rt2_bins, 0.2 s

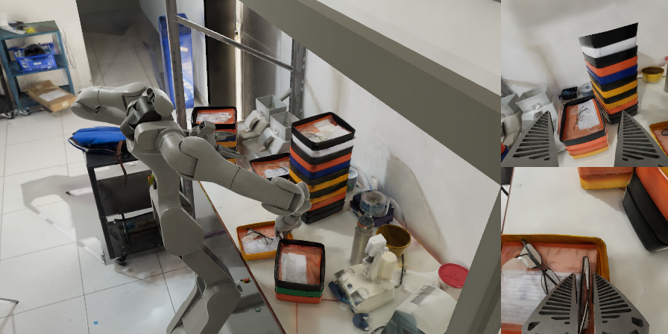R 441 -47 40, 2 45 -90, 99 -10 -2, 29. L 357 248 332, 92 -2 -38, -14 -95 -27, 118. Camera -240 -1385 1410, 31 77 -56, 93 -37 0

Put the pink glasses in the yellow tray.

0 127 128 132 128 128 128 191 128 128 128 128 128 128 3
